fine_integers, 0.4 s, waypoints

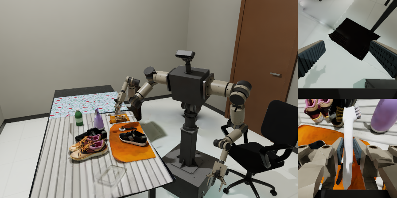R 563 -433 165, 59 9 -81, -26 -92 -29, 18. L 462 435 -205, 59 1 -81, 1 -100 0, 76. Base. Camera 1567 763 850, -73 -60 -34, -64 77 0
56281,-43348,16521,-27611,5085,-8723,1757,46219,43549,-20455,-29839,-232,-9763,7560,0,0,0

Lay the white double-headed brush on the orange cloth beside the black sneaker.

58261,-37588,10589,-29054,6995,-7185,0,46194,43586,-20452,-29835,-240,-9762,7560,-8,-14,9
